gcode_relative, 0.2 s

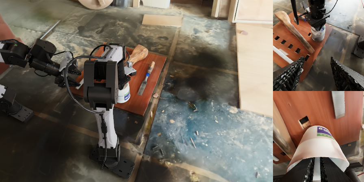R 326 -170 101, -2 -1 -100, -30 -95 1, 13. L 216 -14 207, 40 -58 -71, -82 -57 0, 70. Camera -117 -481 776, 54 27 -80, 43 -90 -1

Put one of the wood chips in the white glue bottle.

T1 G91 G1 X1.6 Y-8.1 Z44.1 A-0.2 B-0.5 C0.9 S12.7
T2 G91 G1 X0.0 Y0.0 Z0.0 A0.0 B0.0 C0.0 S69.8
